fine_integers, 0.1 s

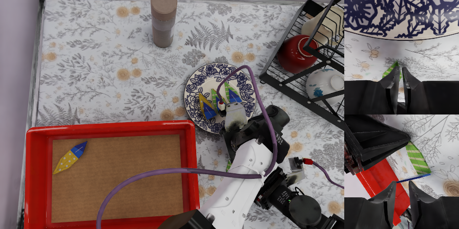R 206 -10 52, 53 54 -65, -46 -46 -76, 22. L 273 -5 15, -1 -1 -100, 29 -96 1, 6. Camera 294 213 723, 13 -5 -99, 2 -100 5
20591,-1026,5174,-21391,8900,-4040,2152,27281,-538,1485,30969,4560,-145,551

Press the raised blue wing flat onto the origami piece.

22561,-859,3554,-20908,9881,-4565,1772,26982,273,-815,31358,4372,-210,480
